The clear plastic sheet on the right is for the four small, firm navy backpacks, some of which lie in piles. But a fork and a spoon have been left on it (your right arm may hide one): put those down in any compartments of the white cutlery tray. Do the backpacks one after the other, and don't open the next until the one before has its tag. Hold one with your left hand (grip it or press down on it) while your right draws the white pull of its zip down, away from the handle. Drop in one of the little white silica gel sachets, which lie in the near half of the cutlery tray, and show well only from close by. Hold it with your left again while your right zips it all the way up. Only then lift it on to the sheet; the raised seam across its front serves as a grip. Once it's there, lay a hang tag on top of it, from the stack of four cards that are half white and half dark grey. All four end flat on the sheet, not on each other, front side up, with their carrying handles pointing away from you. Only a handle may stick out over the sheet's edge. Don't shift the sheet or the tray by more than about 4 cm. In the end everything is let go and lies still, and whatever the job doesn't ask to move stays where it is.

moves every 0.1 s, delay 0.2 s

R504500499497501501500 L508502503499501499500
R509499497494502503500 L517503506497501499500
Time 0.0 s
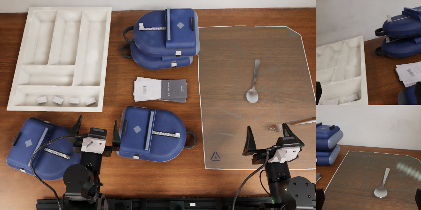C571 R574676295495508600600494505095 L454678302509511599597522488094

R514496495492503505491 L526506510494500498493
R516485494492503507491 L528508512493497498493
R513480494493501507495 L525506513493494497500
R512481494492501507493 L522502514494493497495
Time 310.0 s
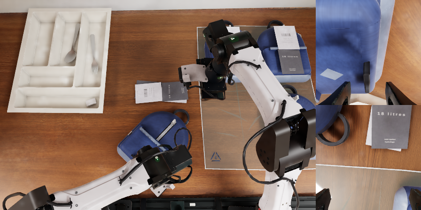C571 R531695332478598499492499600082 L482703275471592526430498428036

R455519512499500507500 L497501504502499502500
R459519510498500507505 L497500503
R463518509498500506505 L497500503
R469516508498501506500 L497500503
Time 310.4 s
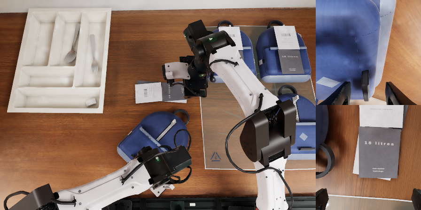C571 R518701337474596499491498600088 L482705275470592526430498429036

R473513506499500505500 L498500503
R476510504499500505500 L498501502
R480508503499500504500
R482508502499500504500
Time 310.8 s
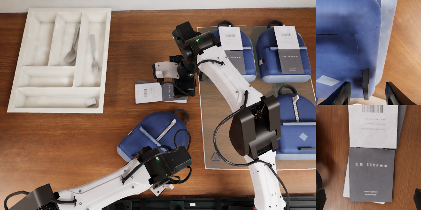C571 R510706340471596499491499600092 L481705275469591527430498428036

R484508502499500504500
R484508502499500503500
R484508502499500503500
R483508501499499503500
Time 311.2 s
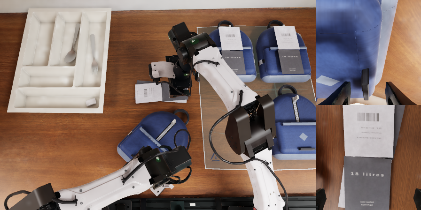C571 R507708341469595499491498600092 L481705275469591528430498428036

R485507500499499503500
R487505500499499503500
R489504500499500503500
R490503500499500503500 L500500500500500500464
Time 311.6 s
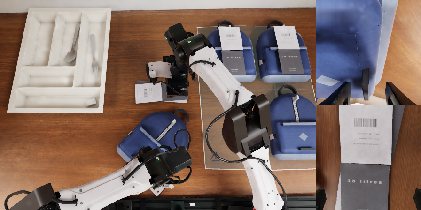C571 R505709342469595499491498600092 L481705275469591528430498428036

R491503499499500503500 L500500500500500500464
R491503499499499503500 L500500500500500500489
R491504498499499503500
R493504498
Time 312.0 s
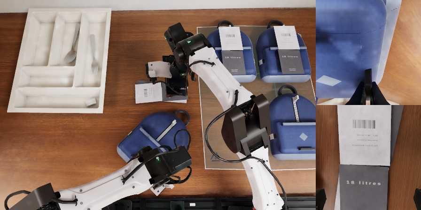C571 R505709342468595499492498600092 L481705275469591528430498428006

R495502498
R498501499
R500501500
hold
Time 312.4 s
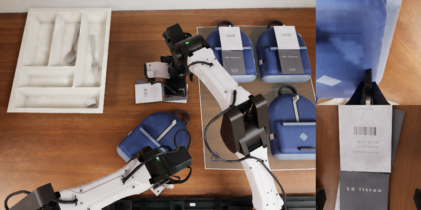C571 R503710342466594498491498600092 L481705275469591528430498428006

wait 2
R497506498500501500500
R493512496
R493519492498502499500
R496522489497502498500
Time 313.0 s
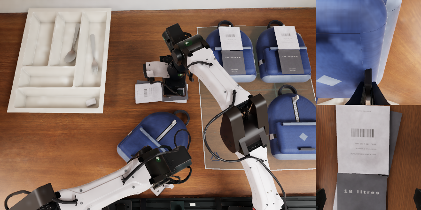C571 R502710343465594500491497600092 L481705275469591528430498428006

R499520490497502498500
R502518491497502497500
R503515493497502497500
R503513493498501498500
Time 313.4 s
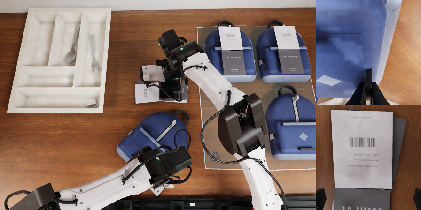C571 R499715342464593501492497600092 L481705275469591528430498428006

R504516493498501497500
R505517492497500497500
R504515494498500497500
R505514494498500497500
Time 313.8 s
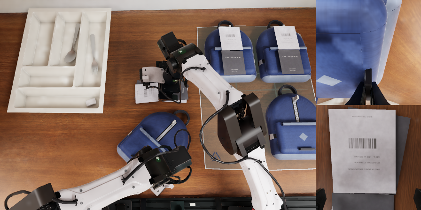C571 R498717341464593501493497600092 L481705275469591528430498428006

R505514493497500497500
R505512493497500497500
R505511494498500497500
R505510494498500497500
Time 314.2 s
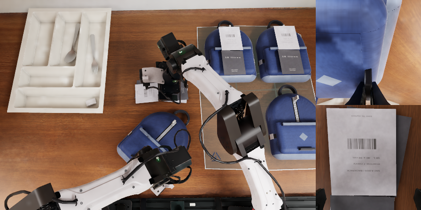C571 R498718341464593501493497600092 L481705275469591528430498428006

R505509494498500497500
R504507495
R503505497
R503503498
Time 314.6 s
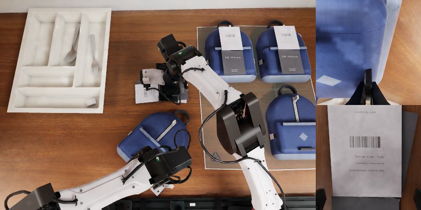C571 R499720341465594499493498600092 L481705275469591528430498428006

R502501499
hold
hold
hold
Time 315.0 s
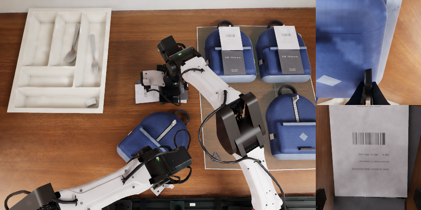C571 R499721340467594499493499600092 L481705275469591528430498428006

hold
R500500500
hold
R500500501500500501476
R500499501500500501476
R500499501500500501488
R500499501500500501495
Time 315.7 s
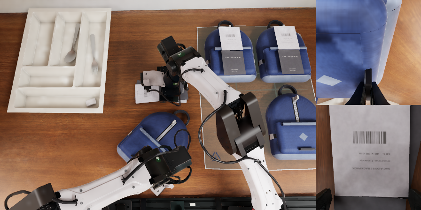C571 R499721340467594499493499600077 L481705275469591528431498428006

R500499501500500501495
R500499501500500501495
R500499501500500501505
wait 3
R501491500500501500500
R501482499
R507461495499509499500
R513441492500516498500
R516421492502522497500
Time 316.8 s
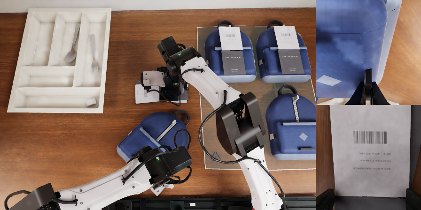C571 R500721339467594497494501600074 L481705275469591528431498428006

R519410492504525497500
R525418491504527496500
R532430489503529496500
R540456488502527495500
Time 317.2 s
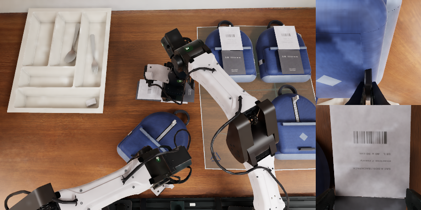C571 R505702334470595500513504599074 L481705275469591528431498428006

R545475488502524495500
R551486490502523495500
R537488497503516497500
R536486496504515497500
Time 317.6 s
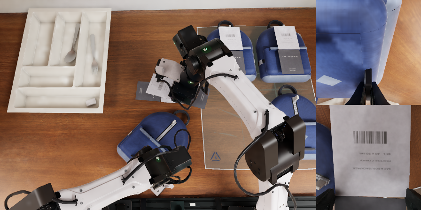C571 R515691328475597505535504593073 L481705275469591528431498428006

R538486495505515498500
R546486491504517497500
R536485496505514498500
R536486496505514498500
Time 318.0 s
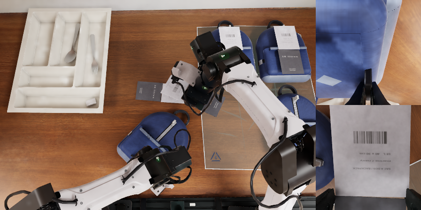C571 R527692325478597507549504587073 L481705275469591528431498428006

R539488494505515498500
R546489491504517497500
R536487495505513497500
R535488495505513497500
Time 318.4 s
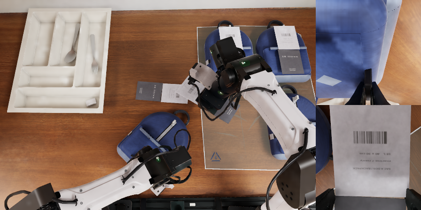C571 R538691322480597511561504579073 L481705275469591528431498428006

R539490493505514498500
R547491491504517497500
R536489495505513497500
R534490494505513497500
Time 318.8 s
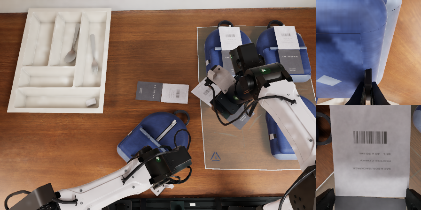C571 R549691318483598514571502570073 L481705275469591528431498428006

R538491492505514498500
R547492489505516498500
R536490494505512497500
R534491493504512497500
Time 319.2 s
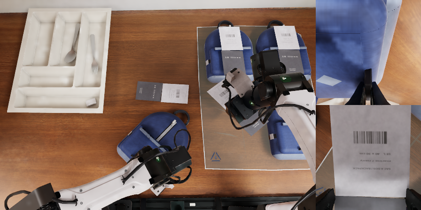C571 R561691315486597518581501559073 L481705275469591528431498428006

R537493491504513498500
R546493488505516498500
R534491492505512498500
R532491492505511498500
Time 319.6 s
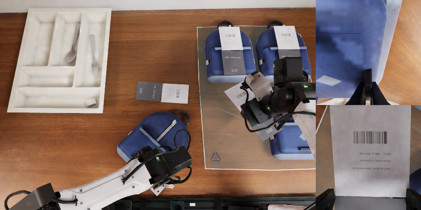C571 R573691312489597521588500547073 L481705275469591528431498428006

R536493491504512498500
R543494487504514499500
R531492491504510499500
R530492491505509499500
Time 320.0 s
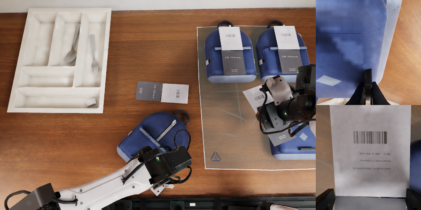C571 R585691308493597524594499533073 L481705275469591528431498428006

R533492491506510499500
R541493488505513499500
R530493491504509499500
R530495492505508499500
